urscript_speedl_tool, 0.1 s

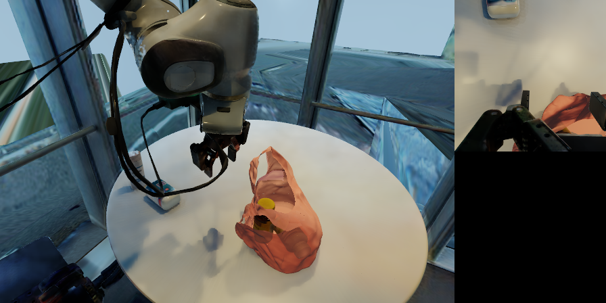R -11 345 490, -4 97 24, 73 -14 67, 67. Camera 525, 1 53 85, 100 -1 0

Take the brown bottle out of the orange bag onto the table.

speedl(in_tool([-0.142, 0.092, -0.031, 0.17, -0.94, -0.19]), a=5)
rq_move(64)
